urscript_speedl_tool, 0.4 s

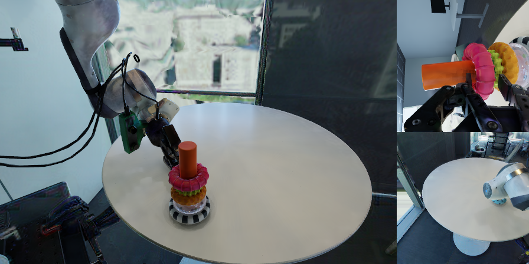R -50 323 410, 49 26 -83, -13 96 23, 42. Camera 432, -1 48 88, 100 2 0

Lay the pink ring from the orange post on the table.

speedl(in_tool([-0.001, -0.003, 0.003, -0.01, 0.00, 0.01]), a=5)
rq_move(144)
